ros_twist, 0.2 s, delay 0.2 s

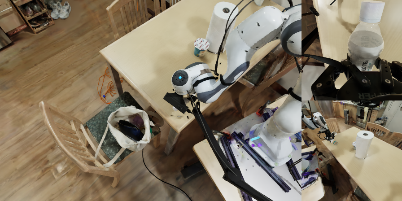R 389 226 39, 11 -33 -94, 93 37 -2, 59. Camera -8 666 1075, 40 -21 -89, -47 -88 0

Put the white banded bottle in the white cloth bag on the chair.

twist: {linear: {x: 0.029, y: 0.216, z: 0.089}, angular: {x: 0.15, y: 0.04, z: 0.74}}
gripper: {position: 0.019}
